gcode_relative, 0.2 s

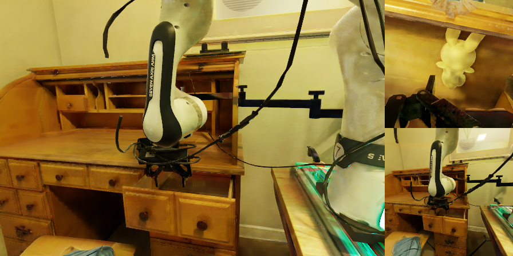R 468 -157 -57, 2 -17 -99, 98 19 -1, 83. Camera 233 402 266, 26 -95 -20, -97 -26 -3

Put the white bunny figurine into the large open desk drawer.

G91 G1 X-0.9 Y1.7 Z39.6 A3.0 B0.1 C0.3 S82.7
